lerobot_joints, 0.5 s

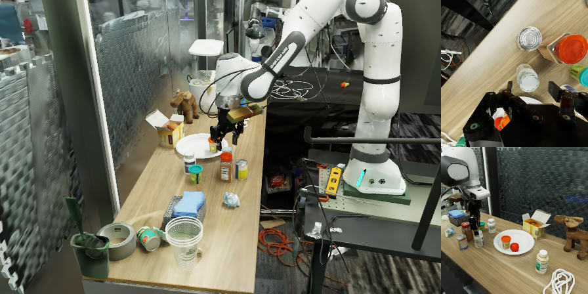R joints -3 8 15 -133 -5 141 52, 509 114 94, 0 1 -100, 59 81 0, 67. Camera 201 1320 769, 23 -85 -48, -96 -27 0
{"j1.pos": -2.9, "j2.pos": 8.3, "j3.pos": 15.3, "j4.pos": -132.9, "j5.pos": -4.6, "j6.pos": 140.7, "j7.pos": 52.1, "grip.pos": 81}

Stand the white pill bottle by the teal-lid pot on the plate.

{"j1.pos": -2.7, "j2.pos": 9.8, "j3.pos": 15.0, "j4.pos": -133.8, "j5.pos": -5.6, "j6.pos": 143.5, "j7.pos": 53.3, "grip.pos": 81}
